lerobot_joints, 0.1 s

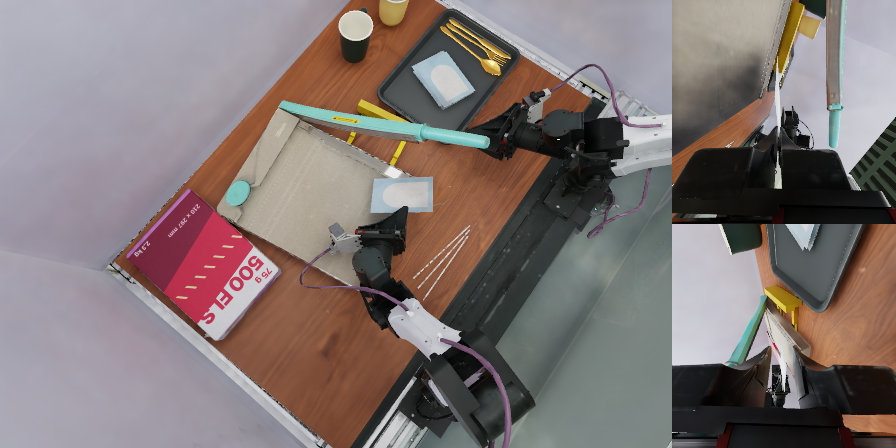R joints 32 46 13 4 24 105, 269 -183 118, 89 7 -45, -45 0 -89, 33. L joints -16 92 28 40 43 -89, 294 70 113, 45 -84 -31, 39 -13 91, 1. Camera 268 330 954, 14 -18 -97, -78 -62 0
{"right_j1.pos": 31.6, "right_j2.pos": 45.8, "right_j3.pos": 13.4, "right_j4.pos": 3.7, "right_j5.pos": 24.1, "right_j6.pos": 104.8, "right_grip.pos": 37, "left_j1.pos": -16.0, "left_j2.pos": 92.1, "left_j3.pos": 27.7, "left_j4.pos": 39.8, "left_j5.pos": 42.7, "left_j6.pos": -89.3, "left_grip.pos": 1}

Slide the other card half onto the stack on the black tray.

{"right_j1.pos": 38.0, "right_j2.pos": 44.6, "right_j3.pos": 15.1, "right_j4.pos": 3.7, "right_j5.pos": 21.7, "right_j6.pos": 106.7, "right_grip.pos": 43, "left_j1.pos": -17.5, "left_j2.pos": 91.0, "left_j3.pos": 24.5, "left_j4.pos": 48.7, "left_j5.pos": 37.0, "left_j6.pos": -95.7, "left_grip.pos": 0}
